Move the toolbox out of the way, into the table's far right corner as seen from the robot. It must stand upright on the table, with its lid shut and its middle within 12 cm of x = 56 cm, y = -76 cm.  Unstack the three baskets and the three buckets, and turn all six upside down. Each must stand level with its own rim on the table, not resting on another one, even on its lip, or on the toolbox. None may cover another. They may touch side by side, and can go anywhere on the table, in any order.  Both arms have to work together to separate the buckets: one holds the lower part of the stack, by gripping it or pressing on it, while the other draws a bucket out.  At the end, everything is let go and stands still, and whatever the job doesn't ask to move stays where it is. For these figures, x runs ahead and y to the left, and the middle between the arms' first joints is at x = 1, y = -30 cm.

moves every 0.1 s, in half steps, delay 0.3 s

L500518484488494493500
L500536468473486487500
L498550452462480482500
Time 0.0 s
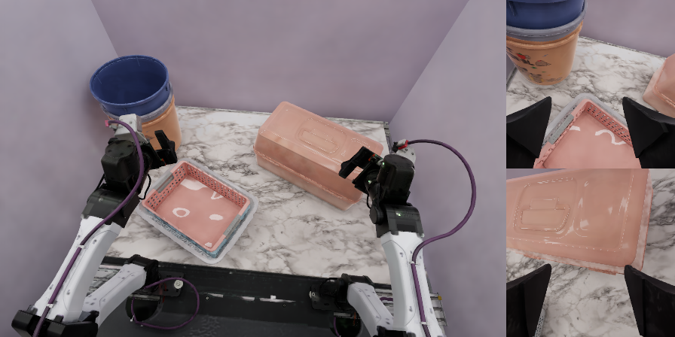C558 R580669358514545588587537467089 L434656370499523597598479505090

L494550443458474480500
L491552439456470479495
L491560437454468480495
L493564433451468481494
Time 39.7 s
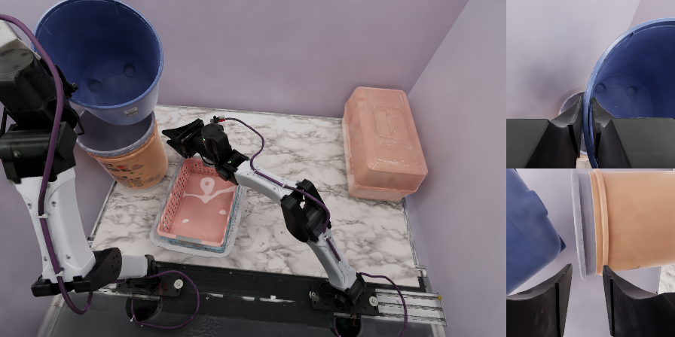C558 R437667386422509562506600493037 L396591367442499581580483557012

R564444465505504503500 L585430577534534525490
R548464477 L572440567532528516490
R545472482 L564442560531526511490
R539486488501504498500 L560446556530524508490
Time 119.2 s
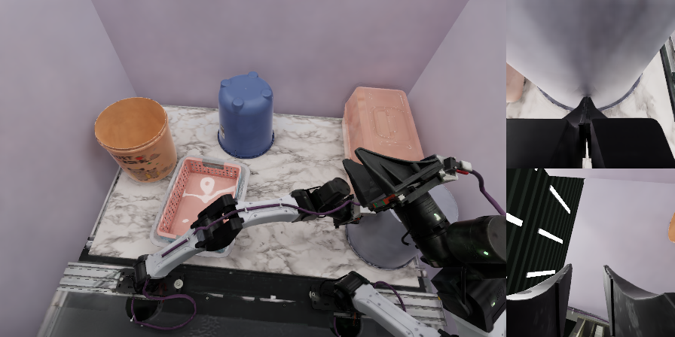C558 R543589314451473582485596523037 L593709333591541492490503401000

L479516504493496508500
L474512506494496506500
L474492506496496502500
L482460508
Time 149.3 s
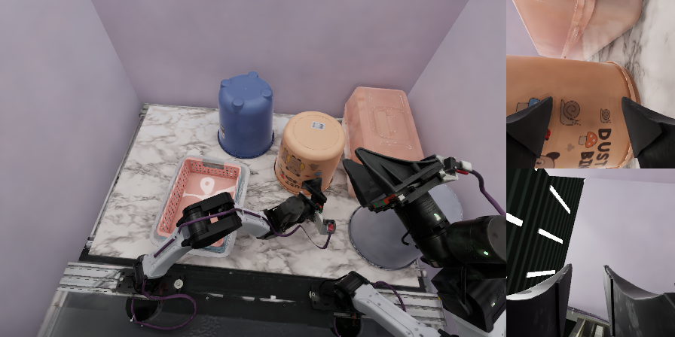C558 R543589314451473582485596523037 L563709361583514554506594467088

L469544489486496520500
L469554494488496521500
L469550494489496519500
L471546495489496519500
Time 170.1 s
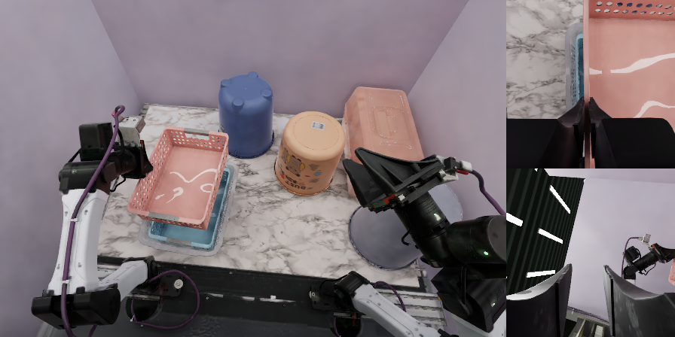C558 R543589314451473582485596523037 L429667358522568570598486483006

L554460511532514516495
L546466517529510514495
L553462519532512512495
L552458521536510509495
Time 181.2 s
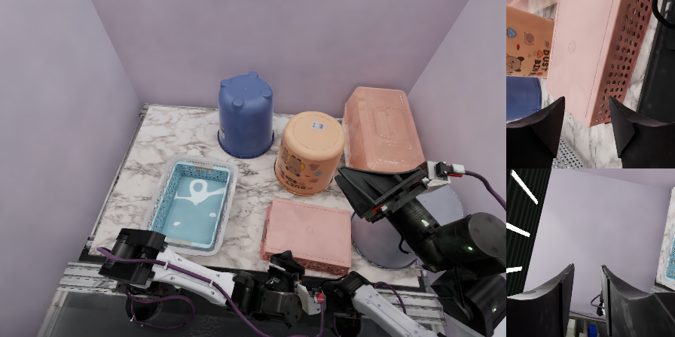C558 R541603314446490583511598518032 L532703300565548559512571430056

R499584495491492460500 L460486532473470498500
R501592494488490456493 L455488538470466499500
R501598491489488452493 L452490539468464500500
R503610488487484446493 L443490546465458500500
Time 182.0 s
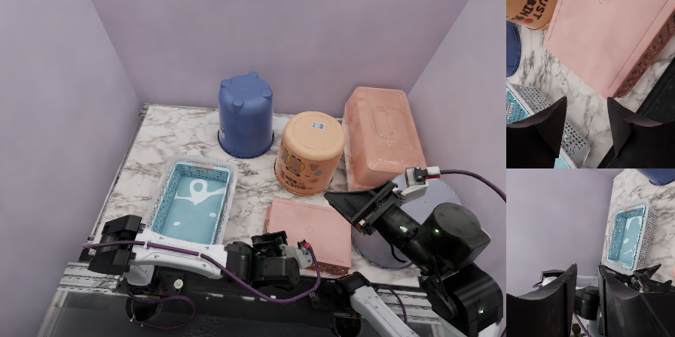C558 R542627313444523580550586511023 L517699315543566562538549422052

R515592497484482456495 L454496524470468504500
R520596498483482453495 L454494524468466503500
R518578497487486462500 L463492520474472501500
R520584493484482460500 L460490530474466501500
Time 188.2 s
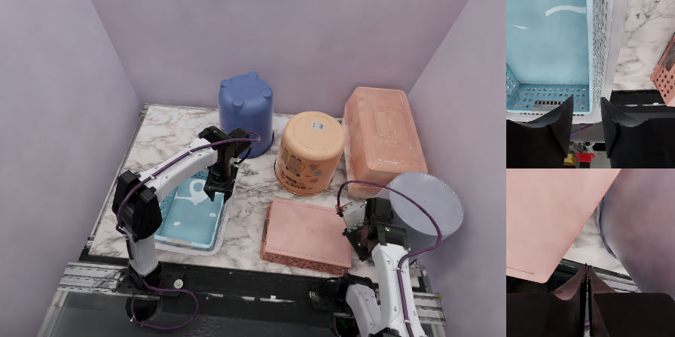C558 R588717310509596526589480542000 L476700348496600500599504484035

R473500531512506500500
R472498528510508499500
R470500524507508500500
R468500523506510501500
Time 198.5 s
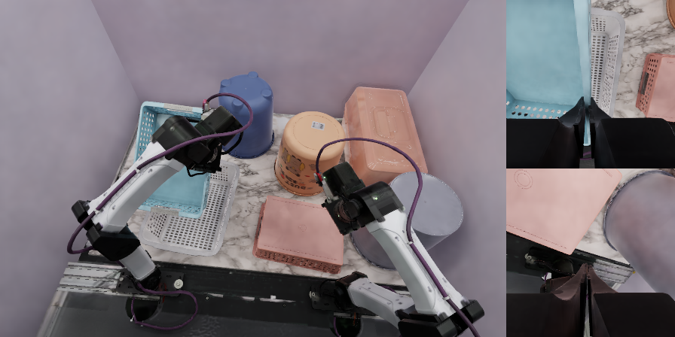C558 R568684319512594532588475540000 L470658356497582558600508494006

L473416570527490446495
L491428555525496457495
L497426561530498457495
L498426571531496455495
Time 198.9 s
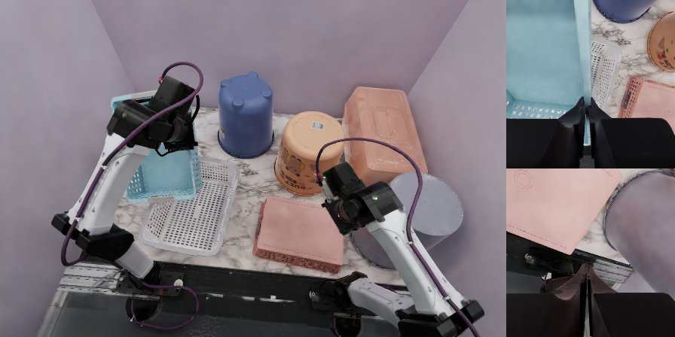C558 R568684319512594532588475540000 L457648367507577563598483510006

L499430566529496459495
L490430577530492457495
L495432585529494454495
L497436581529494459495
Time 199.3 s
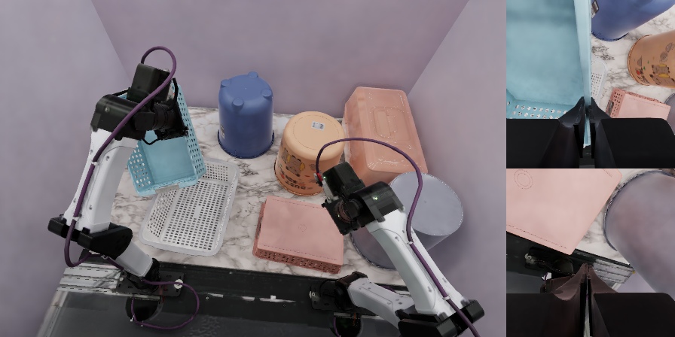C558 R568684319512594532588475540000 L454644374514572568594469513006

L490436589530492457495
L487432590532494454495
L490432580531496455495
L481438584531494455495
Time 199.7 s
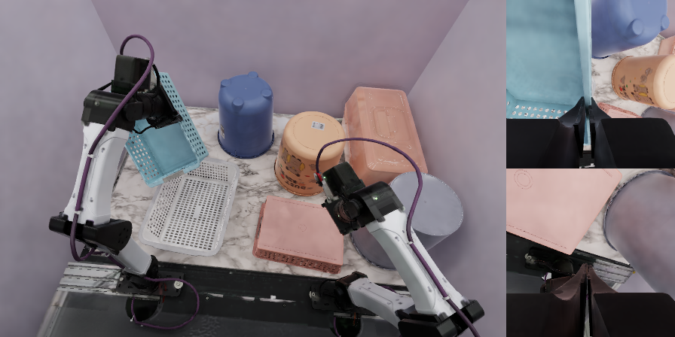C558 R568684319512594532588475540000 L449641385519565573586453520006

L480442586529494454495
L486446575529498459495
L476444581530496457495
L472442581532496454495
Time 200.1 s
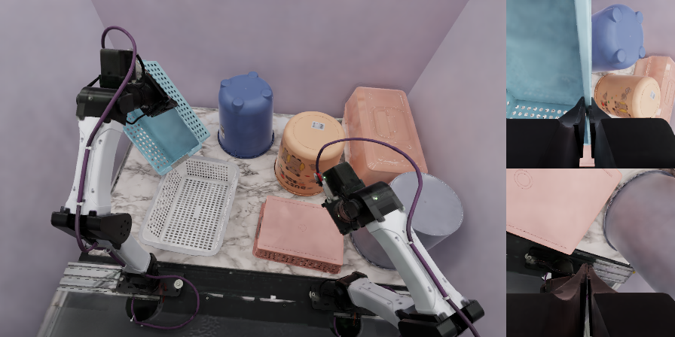C558 R568684319512594532588475540000 L445638394523557579576439522006

L477440568530498460495
L469442572531496458495
L467440573533496455495
L475440562532498461495
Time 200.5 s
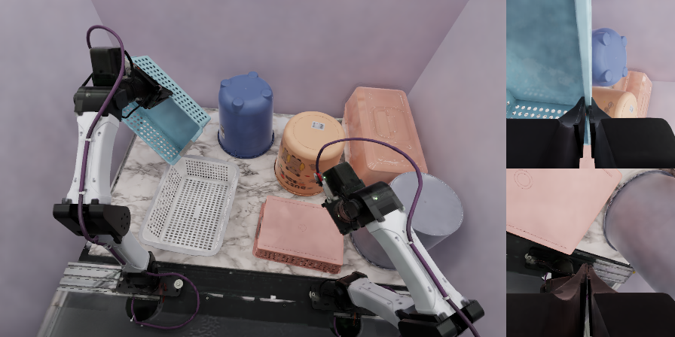C558 R568684319512594532588475540000 L438638406526548584560424525006

L465446568533498459495
L463446571536496458495
L472444560535498463495
L469454565534498465495
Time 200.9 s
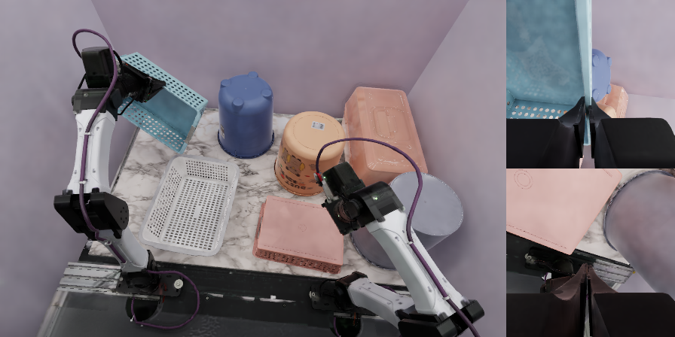C558 R568684319512594532588475540000 L432638414527540587546415525006

L470458568538498467495
L470462571540498468495
L469476572540496470495
L472484572541496473495
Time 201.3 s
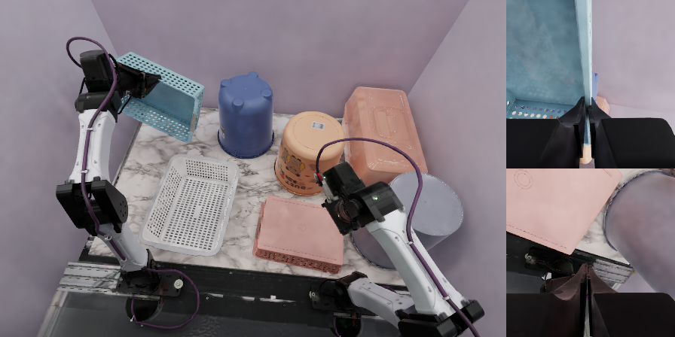C558 R568684319512594532588475540000 L426641425527529592528406522006

L476484569542496476495
L481466549541498482495
L481470540540498486495
L485476533542498487495
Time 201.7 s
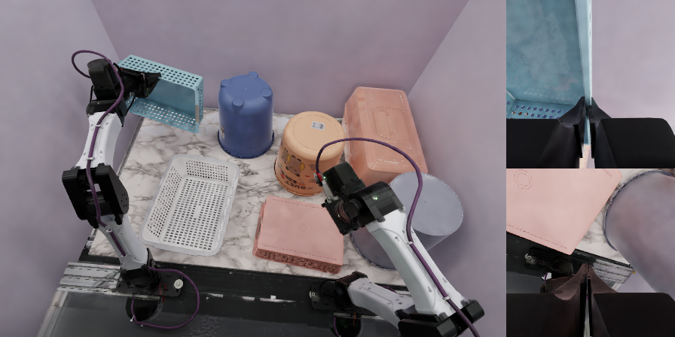C558 R568684319512594532588475540000 L423651437526520594513402517006

L485490538544496488495
L487486530540498491495
L488496528537498492495
L492492525540498491495
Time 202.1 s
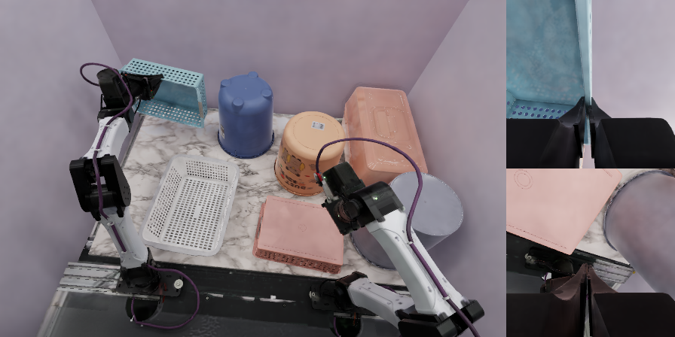C558 R568684319512594532588475540000 L421657443525513596507401511006

L493484524542498492495
L496498523542498492495
L496508519539498493495
L498488508535498495495
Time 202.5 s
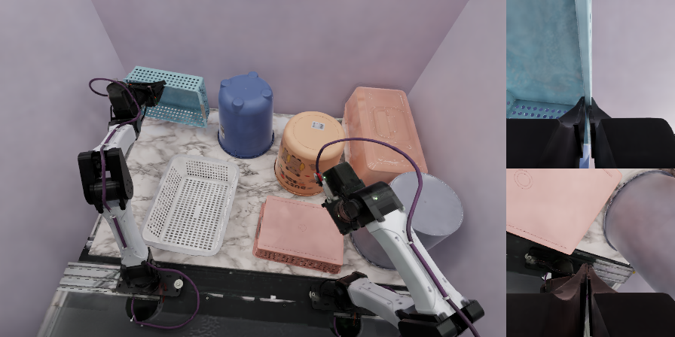C558 R568684319512594532588475540000 L419668448522506597502400506006

L502482504534500497495
L505476499534502497495
L506472497536504498495
L506486494531504499495
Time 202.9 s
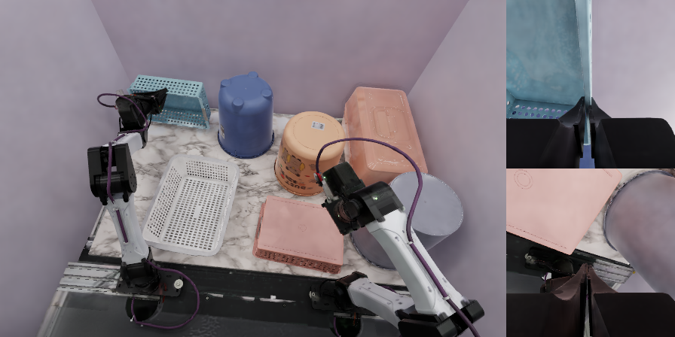C558 R568684319512594532588475540000 L417682452518502598497400502006

L507494488525504501495
L505500484521504500495
L500508468514504499495
L497518457509504501495
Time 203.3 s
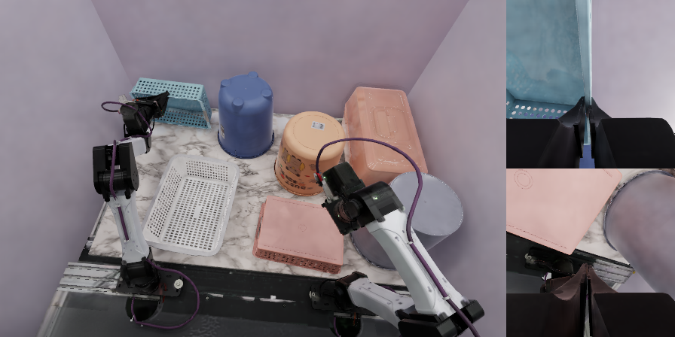C558 R568684319512594532588475540000 L417685452518493598497400494006

L492524442503504499495
L492530435496504500495
L492538435488506500495
L491542439486506501495
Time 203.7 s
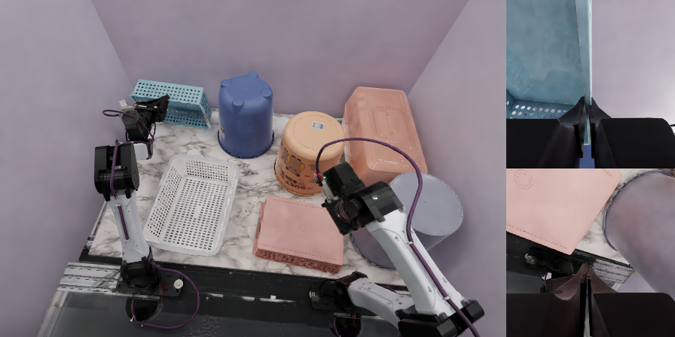C558 R568684319512594532588475540000 L418686448517486597497401486006

L492544447486508501506
L492548449483508502500
L492556454478508501509
L492562454476508502500
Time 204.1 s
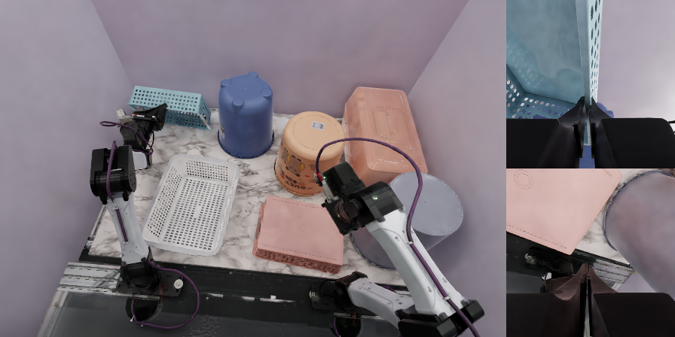C558 R568684319512594532588475540000 L416689440516486598497401486006

L493566457473508503514
L494568459472508505500
L494570462472508505505
L495548465478508506495
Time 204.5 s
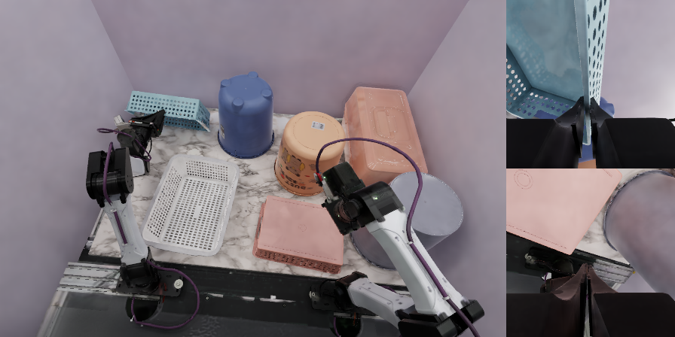C558 R568684319512594532588475540000 L415692433516488598497401489010

L495524465487506506504
L495534460484506504500
L496546459481508505517
L494536462485508505514
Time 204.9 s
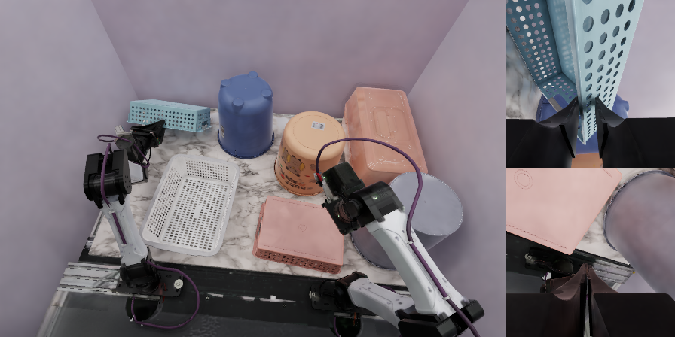C558 R568684319512594532588475540000 L414701429517499599498400500021

L493530464489508507524
L493526464493508508516
L493530464493508508520
L493532464495508509510
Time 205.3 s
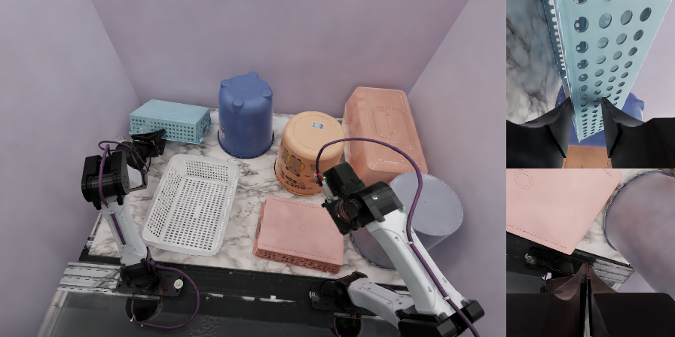C558 R568684319512594532588475540000 L413713422517513598498401514041

L494530466491508508507
L496532467486508508500
L496522470477508508500
L497512473472508509500
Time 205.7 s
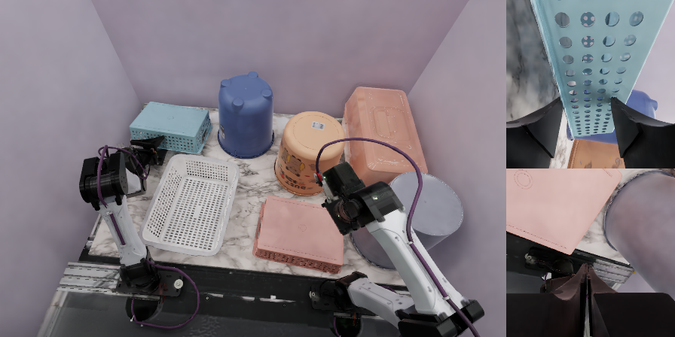C558 R568684319512594532588475540000 L412719418517520597500402520061

L496492475469508510500
L494478474468506511500
L489464471472506509500
L486454469477504508500
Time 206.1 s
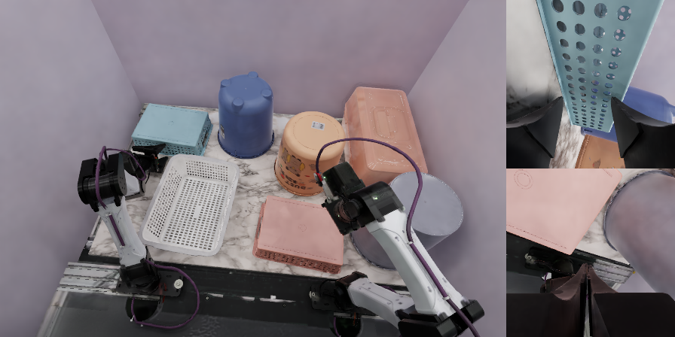C558 R568684319512594532588475540000 L412726413517536592503407535061

L484436463485504505500
L484422460494504503500
L487434471
L492454482
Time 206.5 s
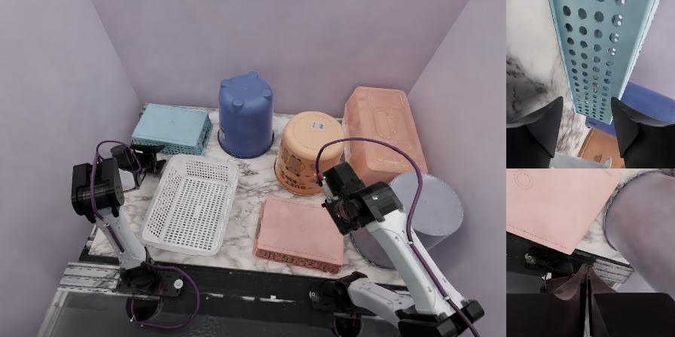C558 R568684319512594532588475540000 L412723409517547586507412547061

L499478490
L504486493501506498500
L502480497504506498500
L500478500505506499500
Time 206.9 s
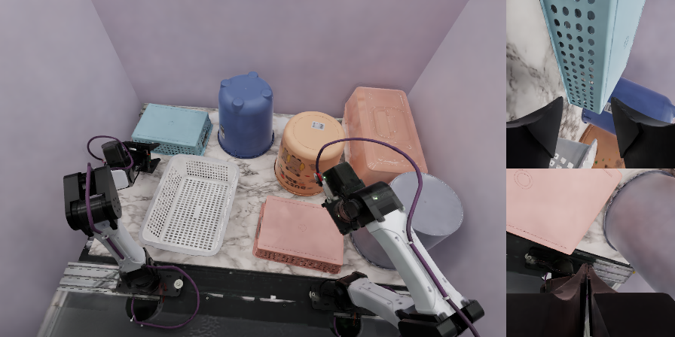C558 R568684319512594532588475540000 L410716405515550585508413549061

L499478502507504500500
L500478504506502501500
L501480505506502501500
L500486507
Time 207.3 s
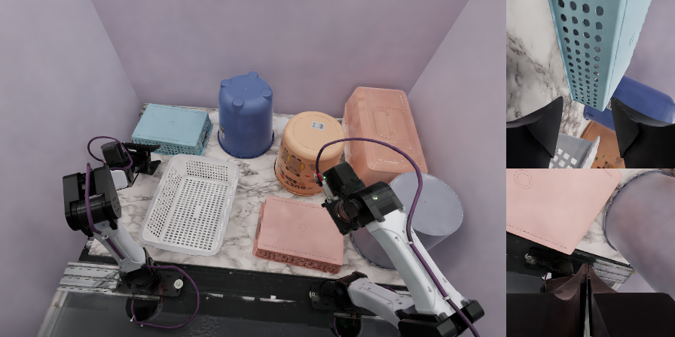C558 R568684319512594532588475540000 L410716404518551584507414550061

L499494506
L499498506
hold
hold
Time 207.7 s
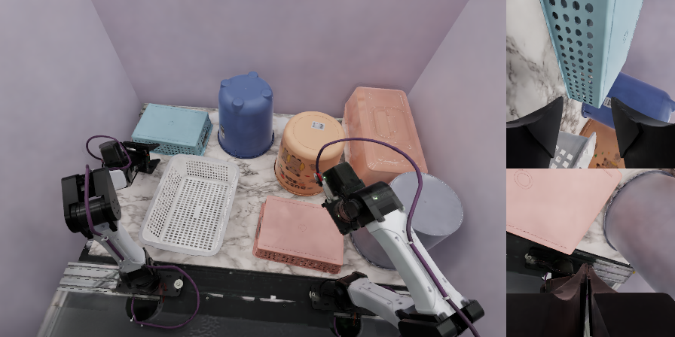C558 R568684319512594532588475540000 L410714404518549585508413548061

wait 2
R474502513502506504514 L507474495503496502500
R448506525508510507508 L513446489508494502500
R428506537512514507507 L519418483510490503500
R441500538517518507500 L518430481506490501500
R441494542520522509506 L521446473502490497500
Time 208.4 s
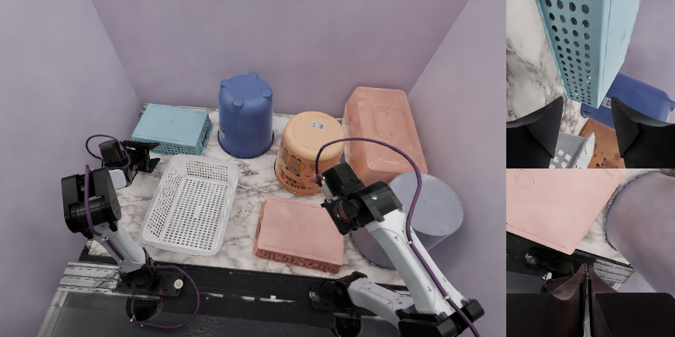C558 R566684319511594532588476541006 L410713405518548586509412547061

R436490546523526511507 L517466466497488494500
R422490550527526513505 L517466459493486492500
R435490543523522511500 L516474465493488492500
R437490544524524510506 L510464467497488494500
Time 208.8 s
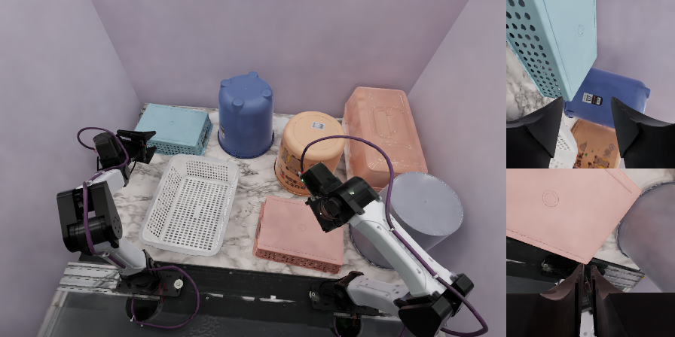C558 R556687323510594533590477537012 L412695404514537592511407536061

R433488547526526511506 L505466468497486494500
R420490551528526512505 L504458465498486492500
R435492543523522511500 L505468471498488492500
R437490544525524512507 L502460473500488493500
